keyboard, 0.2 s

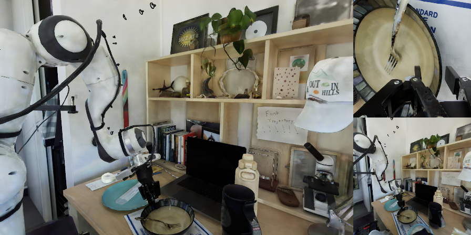R -87 447 647, 35 86 -37, -60 50 62, 39. Camera 498, 0 12 99, 100 -1 0

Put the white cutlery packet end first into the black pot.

> a4 r10 w4
